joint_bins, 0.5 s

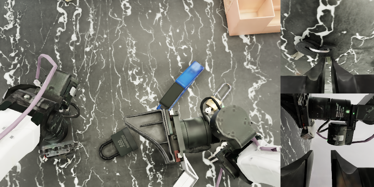R joints 34 105 26 79 -61 -89, 246 16 139, -9 100 -1, 1 1 100, 28. L joints -26 102 60 -52 0 -34, 217 172 13, -6 3 -100, 13 -99 -3, 6. Camera 160 10 750, 24 -3 -97, -10 -100 1

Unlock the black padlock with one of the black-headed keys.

130 127 128 127 131 128 78 126 116 155 90 128 135 0
